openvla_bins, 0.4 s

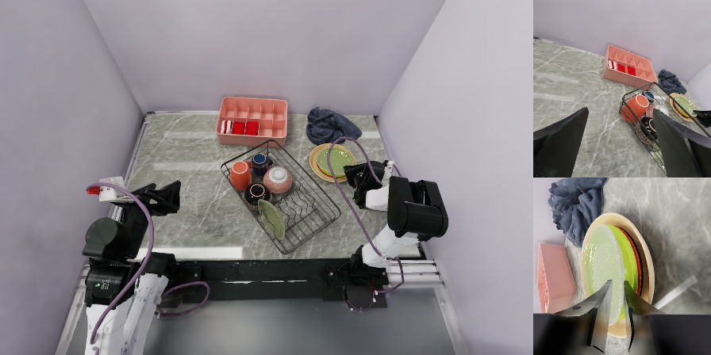R 332 -35 967, 13 -51 85, 45 79 41, 17. L -276 20 628, 11 -87 49, 91 -11 -39, 86. Camera 857, 2 -51 -86

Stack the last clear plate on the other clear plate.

131 132 84 123 135 114 81 128 128 128 128 128 128 255
